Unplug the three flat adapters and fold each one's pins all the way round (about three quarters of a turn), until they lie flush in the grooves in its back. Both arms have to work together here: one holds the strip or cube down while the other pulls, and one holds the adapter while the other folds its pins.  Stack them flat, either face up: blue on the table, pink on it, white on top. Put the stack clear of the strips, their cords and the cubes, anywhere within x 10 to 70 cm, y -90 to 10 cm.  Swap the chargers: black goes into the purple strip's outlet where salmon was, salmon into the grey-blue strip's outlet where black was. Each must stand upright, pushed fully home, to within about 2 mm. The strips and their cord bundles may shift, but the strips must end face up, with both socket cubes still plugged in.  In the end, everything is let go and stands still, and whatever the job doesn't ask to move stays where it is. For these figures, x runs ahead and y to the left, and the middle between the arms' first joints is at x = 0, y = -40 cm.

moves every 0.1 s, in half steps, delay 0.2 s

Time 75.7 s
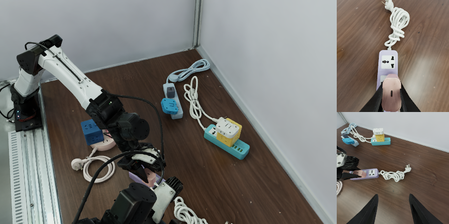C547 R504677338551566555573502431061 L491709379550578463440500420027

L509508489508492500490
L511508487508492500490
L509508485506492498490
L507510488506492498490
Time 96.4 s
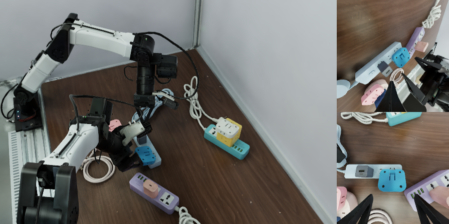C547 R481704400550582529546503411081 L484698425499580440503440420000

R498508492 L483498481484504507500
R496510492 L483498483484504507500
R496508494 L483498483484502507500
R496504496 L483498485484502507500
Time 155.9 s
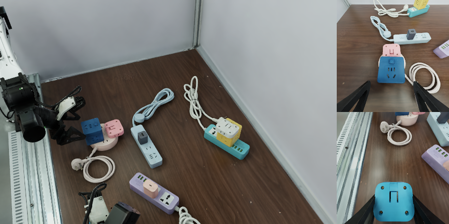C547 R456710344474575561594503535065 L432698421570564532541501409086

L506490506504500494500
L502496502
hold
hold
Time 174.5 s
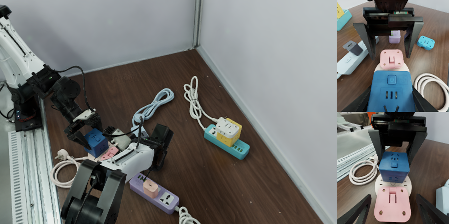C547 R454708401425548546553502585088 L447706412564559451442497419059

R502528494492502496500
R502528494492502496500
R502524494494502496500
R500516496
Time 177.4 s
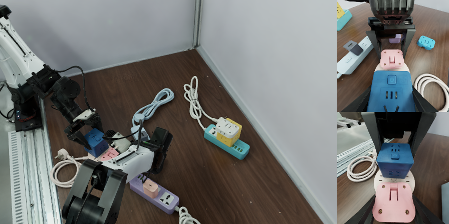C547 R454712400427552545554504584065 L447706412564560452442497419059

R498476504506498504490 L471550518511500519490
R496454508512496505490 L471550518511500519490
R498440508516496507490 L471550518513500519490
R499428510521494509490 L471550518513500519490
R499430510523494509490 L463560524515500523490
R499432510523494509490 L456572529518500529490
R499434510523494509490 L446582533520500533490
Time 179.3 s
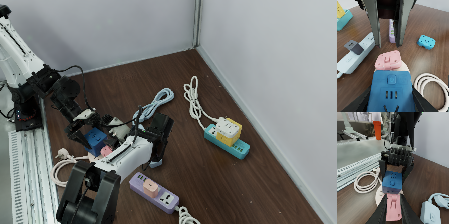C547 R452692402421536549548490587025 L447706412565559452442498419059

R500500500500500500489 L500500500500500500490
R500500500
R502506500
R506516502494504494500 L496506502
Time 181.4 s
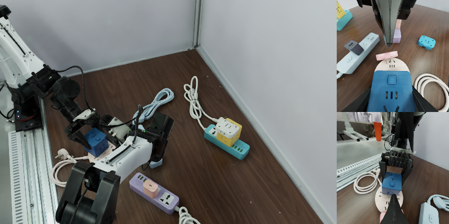C547 R452691403420536549548488587000 L447706412565559452442498419059

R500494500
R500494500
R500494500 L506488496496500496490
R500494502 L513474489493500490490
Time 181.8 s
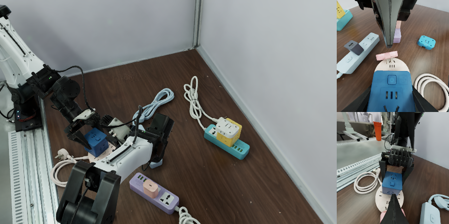C547 R452692402420536549548489587000 L447706412565559452442498419059

R500494502 L519460483489500487490
R500494502 L525446480487500483490
R511484481500506500514 L525448480487500483524
R522474459498514500509 L525448480487500483524
R530464434496520500522 L525448480487500483523
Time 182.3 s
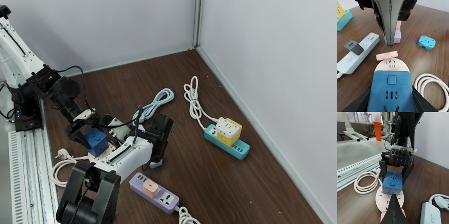C547 R452692402420536549548490587000 L447706412565559452442498419059

R535442422498524498512 L531442478485502479500
R538420426506526492510 L535436476484502475500
R527434452507518490500 L534434474484502475500
R527440446501526490516 L519416487485502477500
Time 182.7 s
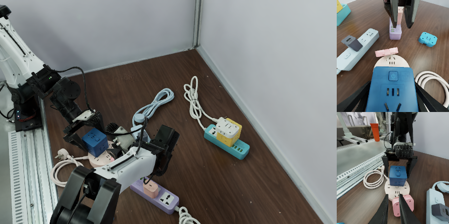C547 R457691393423536553556499583022 L445708413563562453442497418081

R530444438496534492516 L504400498487502479500
R537444422488546495519 L498390504493498490500
R546426425489552491509 L496396508502496506500
R555426445491554489513 L510432499514492525500
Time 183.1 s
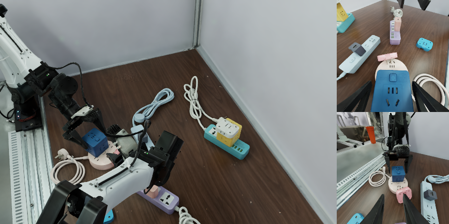C547 R461682384430537561566501575039 L446701413566556451442497418081

R557446456487554491508 L518472497522490539500
R564470464482556495513 L522504495529488548500
R572482468480558497509 L520522495531488552500
R579488473480558497522 L518520493529488550506
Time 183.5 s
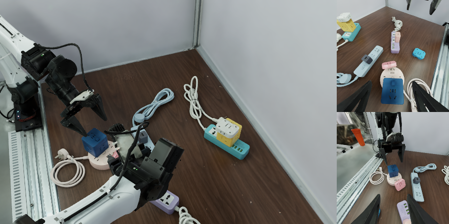C547 R468670375447542574582502557054 L450687411564562454445496417081

R583488477482558495516 L518514493529488546506
R587494485482558495518 L517514491529488546500
R592496490482560495508 L517516491529488546500
R600494500484560493514 L515518491529488548500
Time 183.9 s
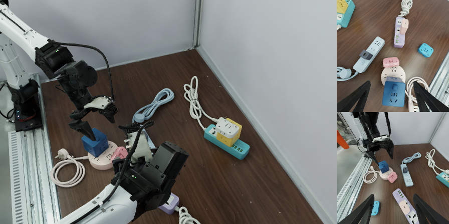C547 R478668372466549580593508535078 L456688409549581468451495413087

R607488508485560491509 L512522493529488548500
R613490521489556489506 L508522496529488544505
R614506527487552491500 L502524500527490540505
R608518530487546491500 L496522502524490537500
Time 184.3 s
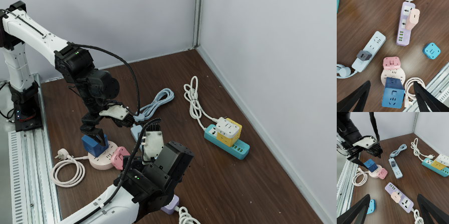C547 R490669372485557581599511510092 L462690406532593480458495410087

R584510523493536488500 L490516507518494527500
R573498520497530486500 L492524504518494525500
R567488518501526486500 L492530502515496523500
R567484522501524484500 L502534496515496521500
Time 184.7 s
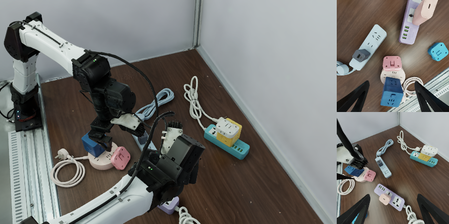C547 R502674376498564577599513491092 L465693404517598490462497407091

R557486519503520486500 L500530498511498515500
R543484513503516486500 L492526500509500511500
R533480508505512486500 L490518503504500506500
R531476508507510484500 L494516500
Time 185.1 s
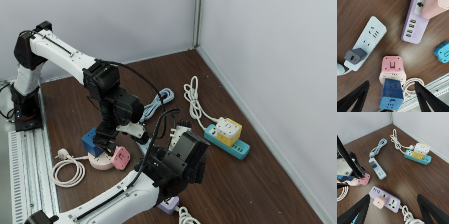C547 R508676378504566575598513483092 L466698404508600496464499407091

R529476510507508484500 L494522500
R527476510507508484500 L494528500
R523476509507506486500 L496530498
R516480507505504490500 L498526498
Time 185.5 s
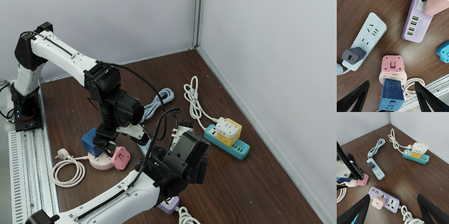C547 R509676378507566575597512481092 L465700404507600497465499406091

R508484506504502494500 L500520498
R502488502 L500518498
R498492502 L498514498
R496498500 L498514498
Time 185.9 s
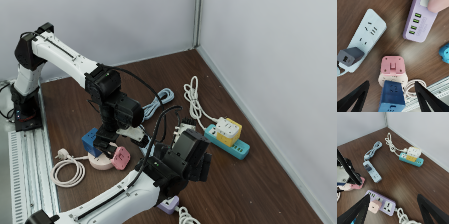C547 R512674379512564576597507479092 L465702404507600497465499406091

R496498498 L496514500
R496498498 L496514500
L496514500
R496498498 L496510498
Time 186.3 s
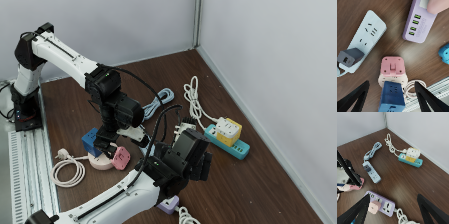C547 R512674379513564576597507478092 L465702404507600496465499406091

L498506498
hold
R496498498
R496498498
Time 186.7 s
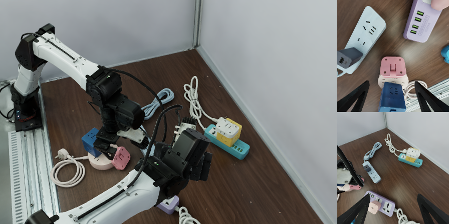C547 R512674379513564576597507478092 L465703404506600497465499406091

hold
hold
hold
hold
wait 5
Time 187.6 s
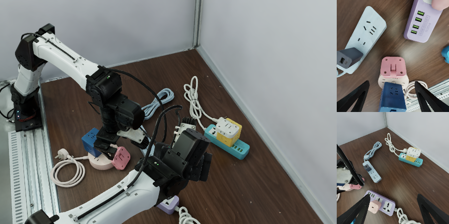C547 R512674379512564576597507478092 L465703404506600497465500406091

hold
hold
hold
hold
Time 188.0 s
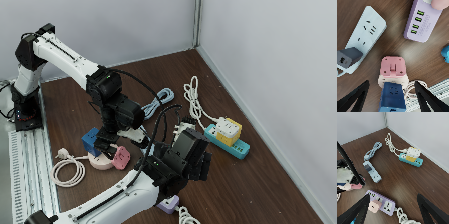C547 R512673379512564576597507479092 L465703404506600497465500406091

L500508498499500490500
L500516496497500478500
L502528494494500470500
L513512487488500461500
L537492478483498459500
L547486477484498465500
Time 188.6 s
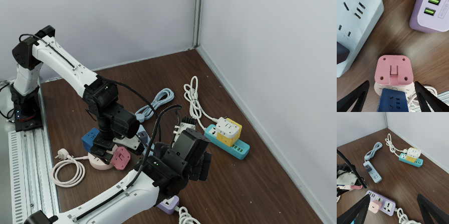C547 R512673379512564576597507479092 L461712406507600501464503407091

L545488479486498473500
L533490484491498481500
L523492491493498486500
L520494493493498488500
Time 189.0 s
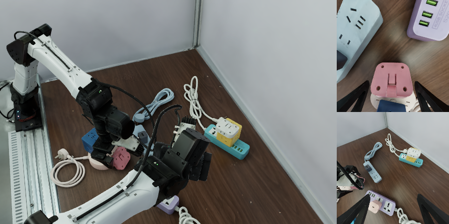C547 R512673379512564576597507479092 L463715404518598497464504407091

L518500493495500490500
L514504495496500492500
L516502495498500494500
L514502497
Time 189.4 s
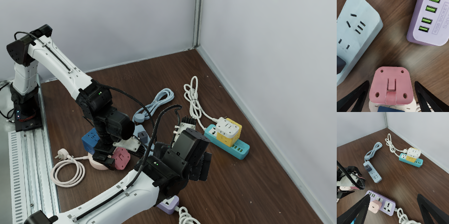C547 R512673379512564576597507479092 L465716403521598495465503406091

L510500497
L510500497
L510498497
L510498497
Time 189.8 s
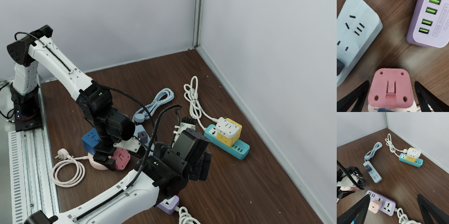C547 R512673379512564576597507479092 L465716403522597495465503406091

L510498497
L508498498
L506498498
L504498498
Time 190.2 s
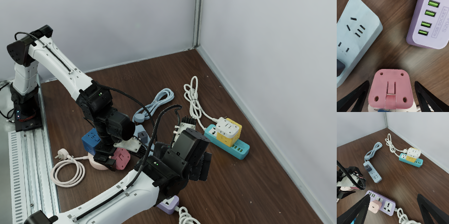C547 R512673379512564576597507479092 L466716403523597495465503406091

hold
hold
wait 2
L502498500498500500477
L502498502498500500477
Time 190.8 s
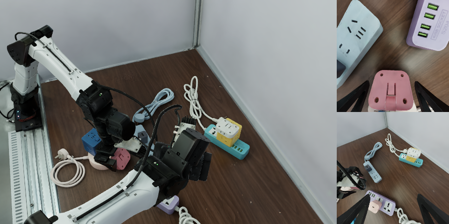C547 R512673379512564576597507479092 L466716403523597495465503406091

L502498500498500500460
L500498500498500500460
L500498500500500500460
L500498500498500500460
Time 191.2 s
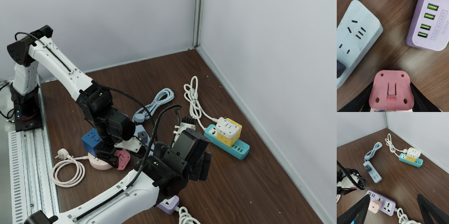C547 R512673379512564576597507479092 L466716403523597495465503406064

L500498500500500500460
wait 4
L500482500
L500466500
L500446500
L502428498
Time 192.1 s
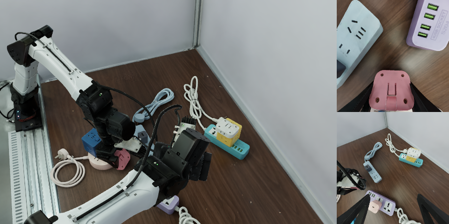C547 R512673379512564576597507479092 L466716403523597495465503406064

L500424500
L496426502
L492442504
L492454504
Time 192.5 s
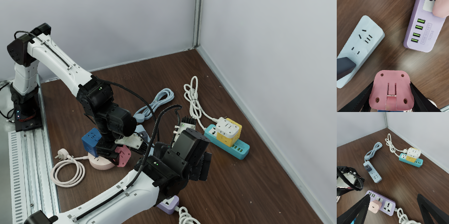C547 R512673379512564576597507479092 L467710402523597495465503406064

L494462504
L496464502
L500462500496500494490
L500462500496500494490
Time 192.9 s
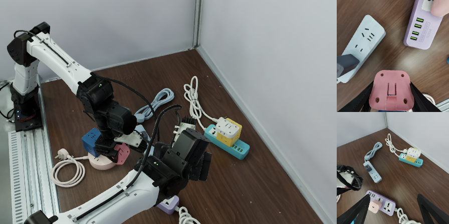C547 R512673379512564576597507479092 L466709403521598496465504406064

L502464498496500494490
L502474498496500494490
L502490498
L498504500
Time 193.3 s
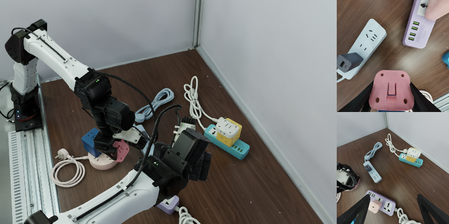C547 R512673379512564576597507479093 L466704403523597495465503406064

L498512500
L498512500
L498512500
L498512500
L498512502
L498510502
L498510502
L500506500
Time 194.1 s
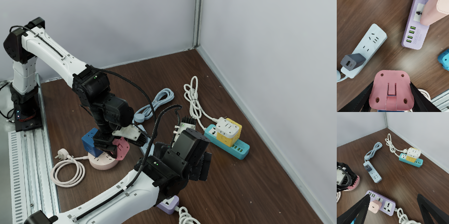C547 R512673379512564576597507479092 L466703403525597494465503406064

L500504500
L500504500
L500504500
L500504500
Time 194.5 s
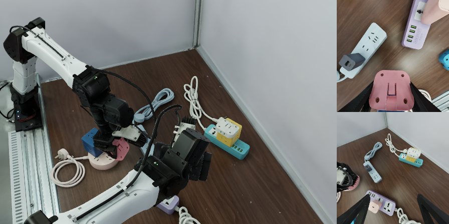C547 R512673379512564576597507479093 L466703403524597494465503406064

L500504500
L500504500
L500504500
L514486505496508496490
L529466510492514493490
L553438517485524483490
L573412522478532475490
L589402519470538468490
L595398512466544462490
L593412508466546460490
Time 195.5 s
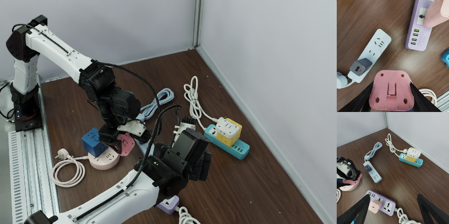C547 R512673379512564576597507479093 L472701407526596488458500409064

L588422505466548460490
L590434501463550458490
L592446500463552456490
L596472500463552456490
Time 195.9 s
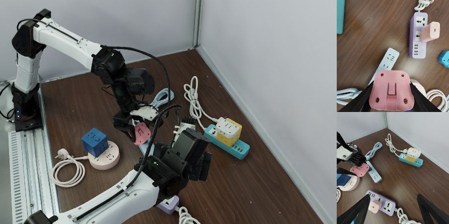C547 R512673379512564576597507479093 L484695412533590471444494417064

L596498500465552458490
L592518496466550460490
L586522495466548460490
L570504490470540464490
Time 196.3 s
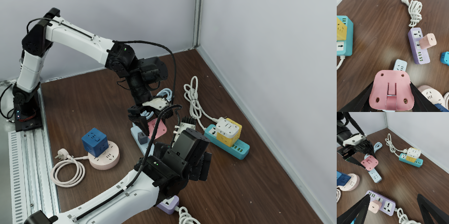C547 R512673379512564576597507479093 L496697416537579452429492430064

L568502490472538464490
L566504490472536462490
L566512492474536464490
L552524497476530469490
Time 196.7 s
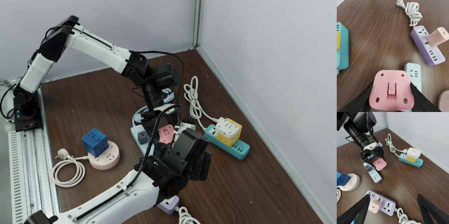C547 R512673379512564576597507479093 L505706418536570439419492443064

L540522496480524475490
L530504492483520477490
L523492489485516479490
L521488489487512481490
